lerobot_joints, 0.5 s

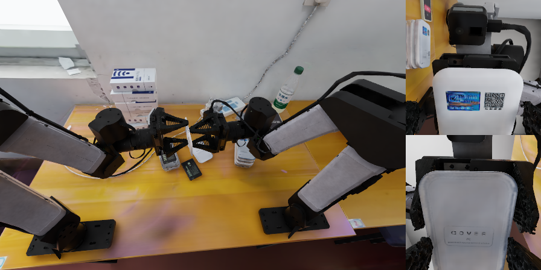R joints 29 94 25 71 -69 92, 198 -16 178, -14 99 -1, -2 -1 -100, 63. L joints -35 92 20 72 47 -91, 217 8 174, 14 -99 0, 3 1 100, 85. Camera -90 2 553, 62 -10 -78, -8 -99 6
{"right_j1.pos": 29.3, "right_j2.pos": 94.1, "right_j3.pos": 24.9, "right_j4.pos": 70.7, "right_j5.pos": -69.4, "right_j6.pos": 92.4, "right_grip.pos": 67, "left_j1.pos": -34.6, "left_j2.pos": 92.4, "left_j3.pos": 20.1, "left_j4.pos": 71.7, "left_j5.pos": 47.3, "left_j6.pos": -90.8, "left_grip.pos": 90}

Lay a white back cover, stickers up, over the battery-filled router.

{"right_j1.pos": 29.3, "right_j2.pos": 94.1, "right_j3.pos": 24.9, "right_j4.pos": 70.7, "right_j5.pos": -69.4, "right_j6.pos": 92.4, "right_grip.pos": 64, "left_j1.pos": -34.7, "left_j2.pos": 92.6, "left_j3.pos": 20.7, "left_j4.pos": 71.8, "left_j5.pos": 47.0, "left_j6.pos": -90.7, "left_grip.pos": 89}
